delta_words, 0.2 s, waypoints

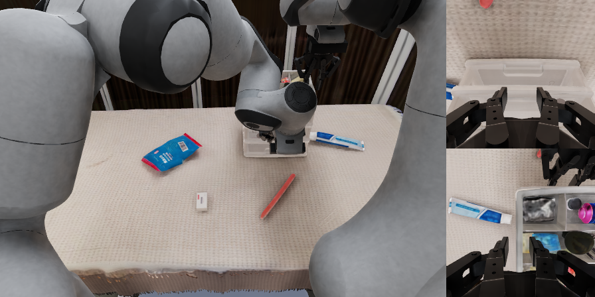R 260 441 790, 0 100 0, -100 0 2, 28. L 156 588 702, 2 82 57, -100 1 2, 40. Camera 675, -2 66 75, 100 3 0

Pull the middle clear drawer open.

R down 1 near 2 tipaway 0 open 1 L left 2 near 1 tipaway 0 open 1
